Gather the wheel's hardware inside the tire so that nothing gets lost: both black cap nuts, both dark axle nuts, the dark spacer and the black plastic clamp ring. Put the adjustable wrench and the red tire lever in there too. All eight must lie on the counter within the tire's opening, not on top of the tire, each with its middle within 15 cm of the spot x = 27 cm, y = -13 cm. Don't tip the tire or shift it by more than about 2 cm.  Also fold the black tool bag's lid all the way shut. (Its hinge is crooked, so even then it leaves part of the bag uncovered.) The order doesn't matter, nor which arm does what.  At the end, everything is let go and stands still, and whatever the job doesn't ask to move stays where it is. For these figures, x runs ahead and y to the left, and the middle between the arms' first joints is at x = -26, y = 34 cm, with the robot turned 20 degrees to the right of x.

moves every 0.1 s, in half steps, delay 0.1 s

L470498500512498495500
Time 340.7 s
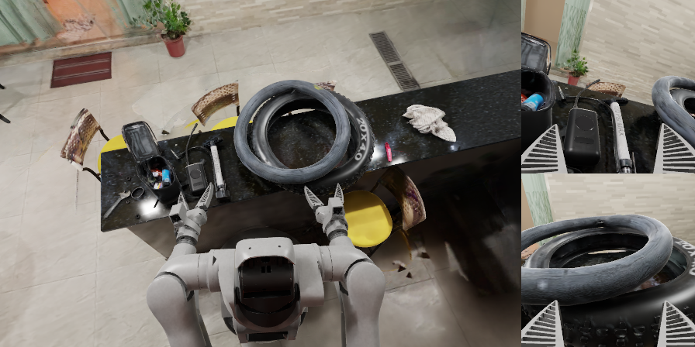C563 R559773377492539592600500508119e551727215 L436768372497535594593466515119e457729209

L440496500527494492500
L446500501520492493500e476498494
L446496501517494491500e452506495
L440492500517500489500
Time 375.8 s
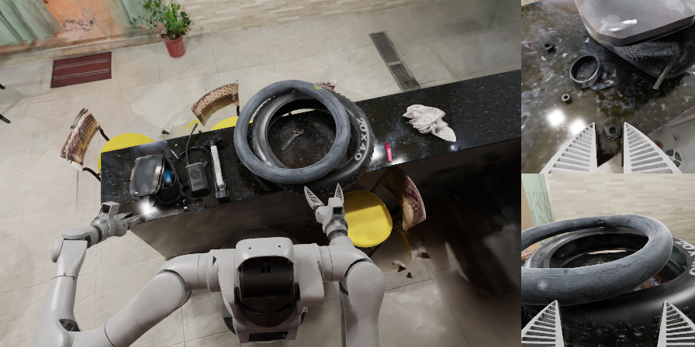C563 R559773377492539592600500508119e551727215 L365803356513583554597501475031e381694239

L504508504
L504506502500500498495
L504504502500500500495
L506504502500500500493
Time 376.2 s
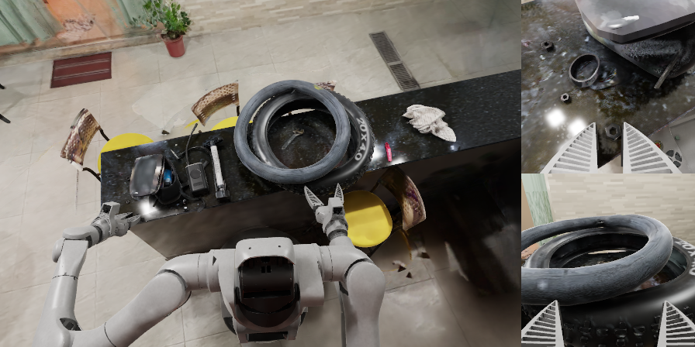C563 R559773377492539592600500508119e551727215 L365804356513583554597501475026e381694240

L508504501500500498493
L508504501500500498493
L506504500500500500493
L504502500500500500493
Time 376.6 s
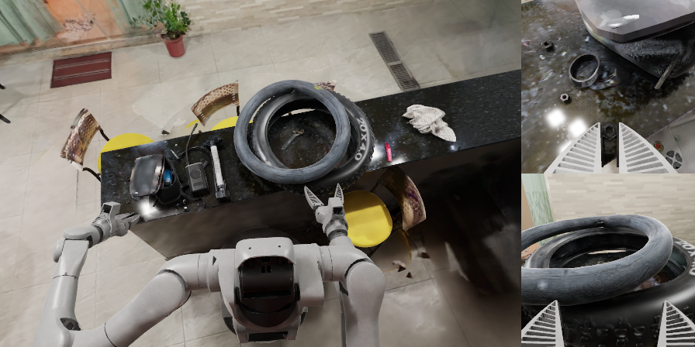C563 R559773377492539592600500508119e551727215 L365805357513583554597501476018e381694240

L504502500500500498493
L504502498500500498495
L500502498498500500495
L500500500500500500495
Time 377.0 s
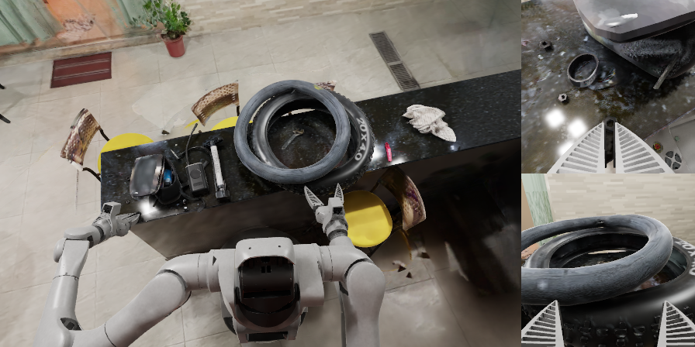C563 R559773377492539592600500508119e551727215 L366805357513583554597500476008e381695240

L500500500500500500495
hold
hold
hold
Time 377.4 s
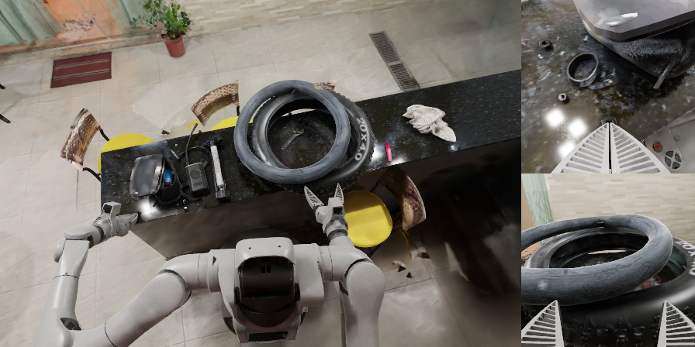C563 R559773377492539592600500508119e551727215 L366805357513583554597500476000e381695240

L500498500500500500534
L500498500500500500534
L500500500500500500521
hold
hold
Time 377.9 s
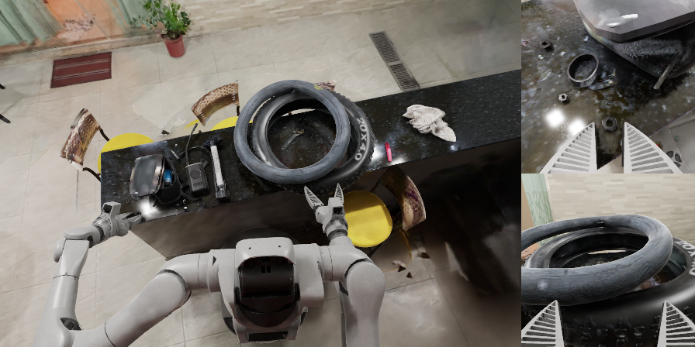C563 R559773377492539592600500508119e551727215 L366805357513583554597500476032e381695240

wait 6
L502498504
L501498510
L503498512
L501498514
L501500512
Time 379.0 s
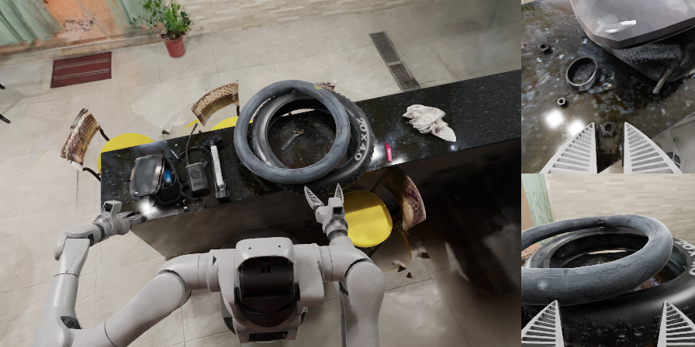C563 R559773377492539592600500508119e551727215 L367804358514583554597500475032e380695241

L501500510
L500504506
L498506504
L498506502
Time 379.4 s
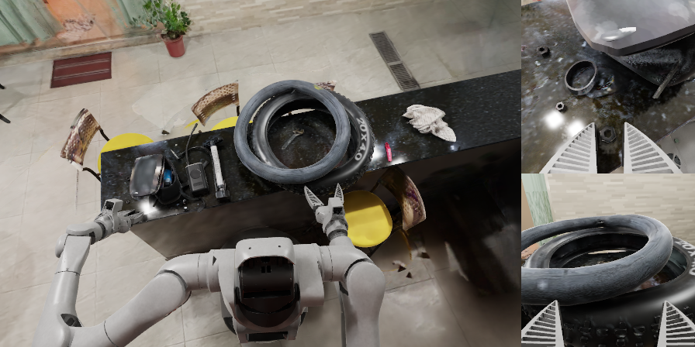C563 R559773377492539592600500508119e551727215 L367805360514583554597500475032e380695242

L498504502
L498504502
L498502504
L498502504
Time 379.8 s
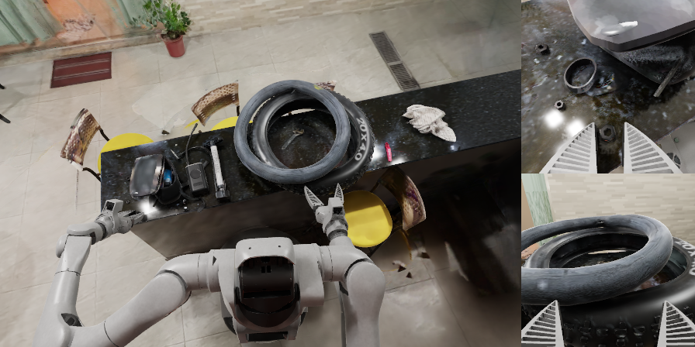C563 R559773377492539592600500508119e551727215 L367805360514583554597500475032e380695242

L500500500
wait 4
L498500502500500500495
L498500502500500500495
L500500500500500500493
L500500500500500500493
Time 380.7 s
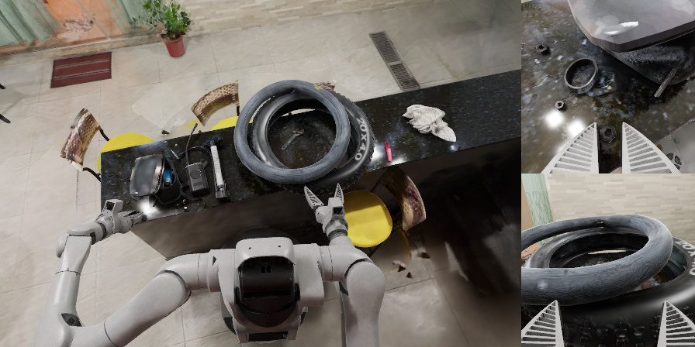C563 R559773377492539592600500508119e551727215 L367805360514583554597500476026e380695242

L500500502500500500493
L500500502500500500493
L500500500500500500493
L500500500500500500493
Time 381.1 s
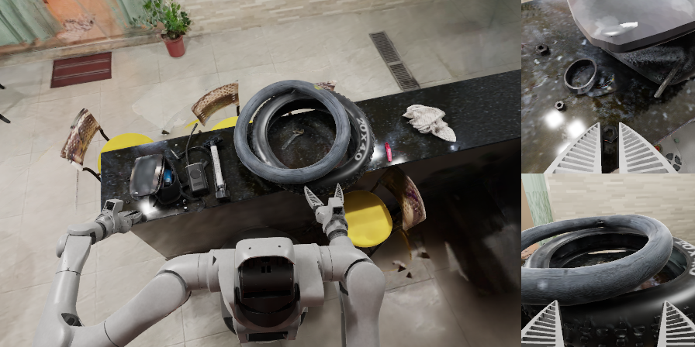C563 R559773377492539592600500508119e551727215 L367805360514583554597500475019e380695242

L500500500500500500495
L500500500500500500507
hold
hold
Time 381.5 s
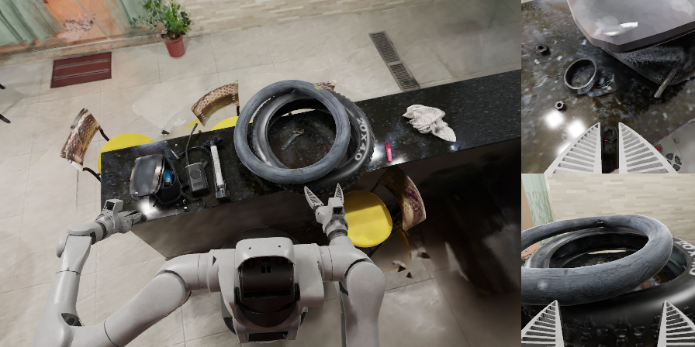C563 R559773377492539592600500508119e551727215 L367805360514583554597500475019e380695241

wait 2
L528492496502500498500
L557482492506500496500
L553482489506500496500
L553482487506500498500
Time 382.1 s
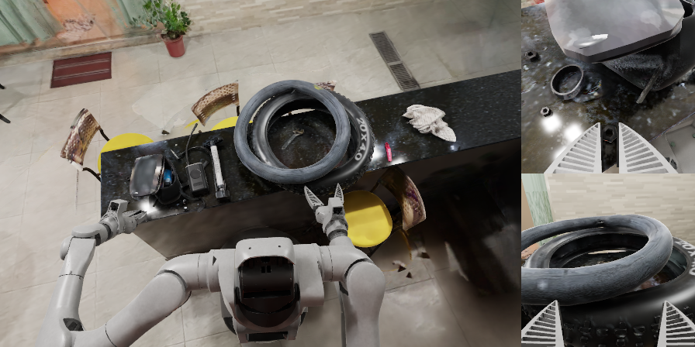C563 R559773377492539592600500508119e551727215 L375803359515581556597499475019e382696237

L563480490506500498500
L571480488506500496500
L569480490506500496500
L571480492508500497500
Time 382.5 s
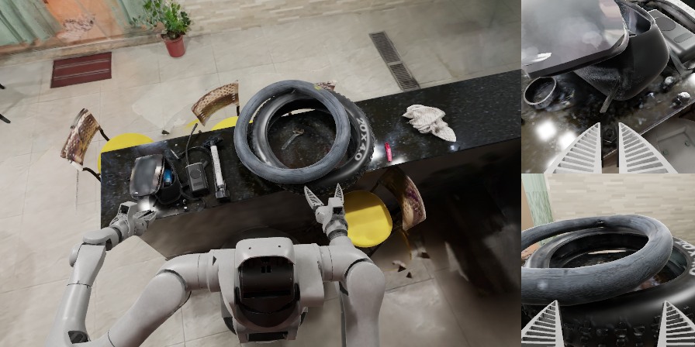C563 R559773377492539592600500508119e551727215 L388799358516578560597499475019e386697230

L573482493508498497500
L574480501508498497500
L574478507508498497500
L572480509508500499500
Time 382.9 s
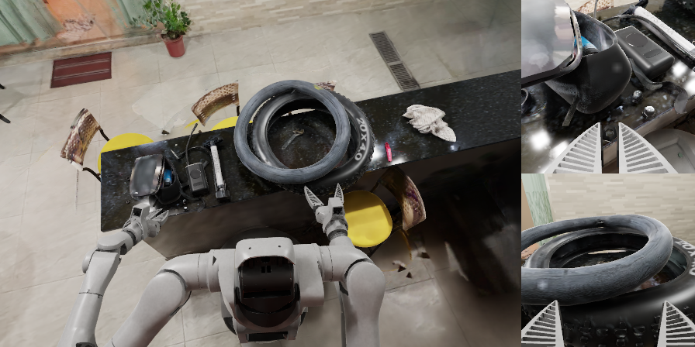C563 R559773377492539592600500508119e551727215 L402795358517574565597499476019e390699225

L569478516510500499500e519530483
L569476524510498497500e517536489
L564474530512498497500
L564476534512500497500
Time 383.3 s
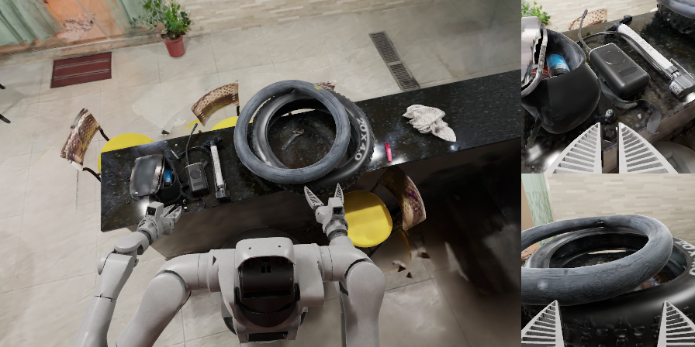C563 R559773377492539592600500508119e551727215 L416791362518569570597498477019e393704223

L562474538512500499500
L561472542512500499500
L563472544512502499500
L559472546510502499500
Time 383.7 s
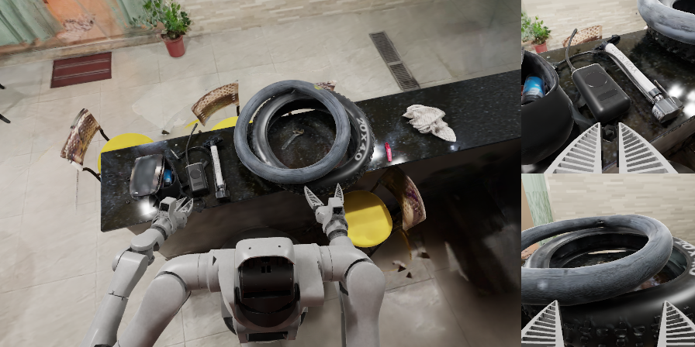C563 R559773377492539592600500508119e551727215 L427787370518563575597499477019e392711226

L559472546510502499500
L557470548510504499500
L557468548510504499500
L555468548510504501500
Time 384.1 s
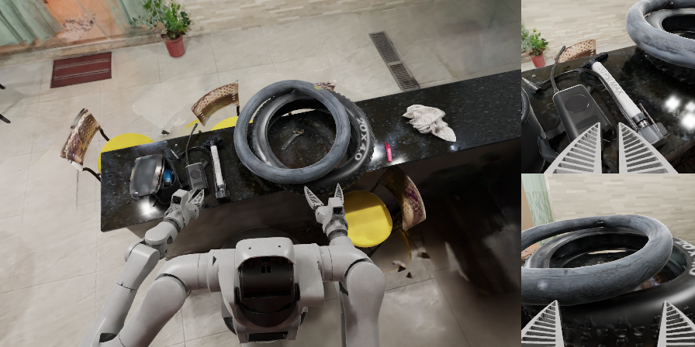C563 R559773377492539592600500508119e551727215 L438782379520558579597499476019e389718234

L555464548512504501500
L555460550512504499500
L553460549510504499500
L551456547510506499500
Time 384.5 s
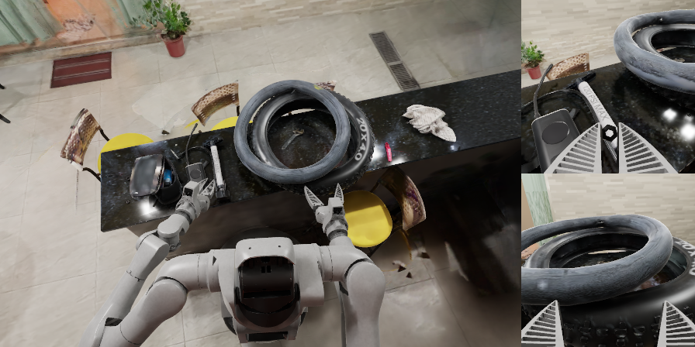C563 R559773377492539592600500508119e551727215 L449777387522553582597499474019e386725245

L549454547510506499500
L547454545508506499500
L555444554510508499500
L564434562510508499500
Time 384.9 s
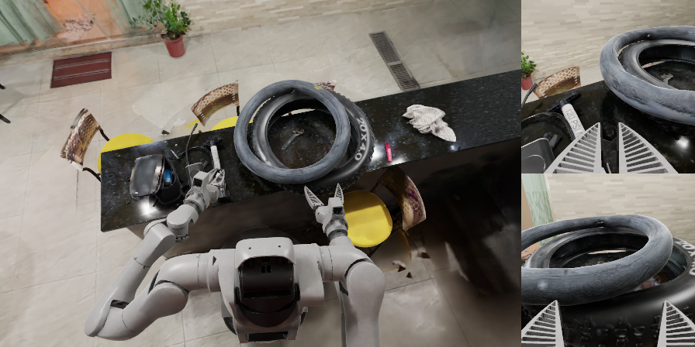C563 R559773377492539592600500508119e551727215 L461769395528548583595498470019e384731260

L566428568510510501500
L563420574512512501500
L556432568510514503500
L548446559508512503500
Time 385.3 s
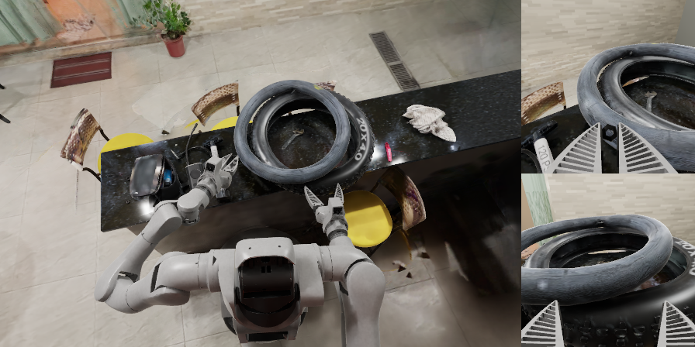C563 R559773377492539592600500508119e551727215 L474760405535545582593497462019e383734279

L545456555506512504500
L551470551502512504500
L553478553500512504500
L555482552500514504500
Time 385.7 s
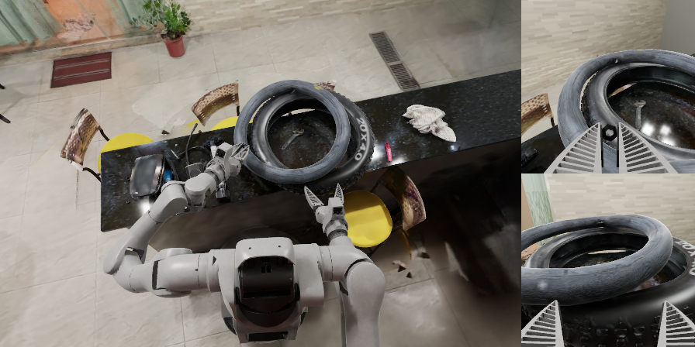C563 R559773377492539592600500508119e551727215 L486755415542547578588500453019e386734300

L555492548498514504500
L557504544496512504500
L559508542496512504500
L560514540494512504500
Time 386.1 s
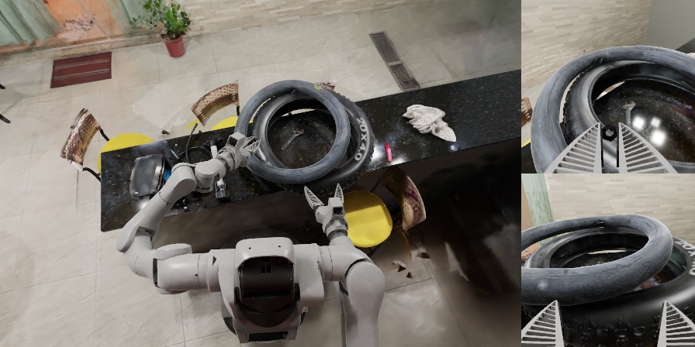C563 R559773377492539592600500508119e551727215 L498758423547551572584500445019e392733316

L558520538492510505500e531474574
L558522538492510505500e531468572
L551518541494508506500
L554524539494508506500
